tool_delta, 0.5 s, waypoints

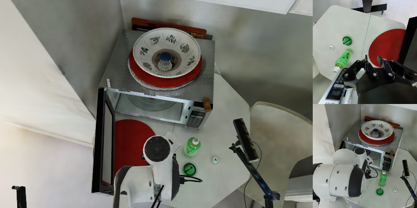R 16 818 184, 3 99 15, -100 3 3, 39. Camera 1028, 0 87 49, 100 0 0

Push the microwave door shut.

R475620409498503493492
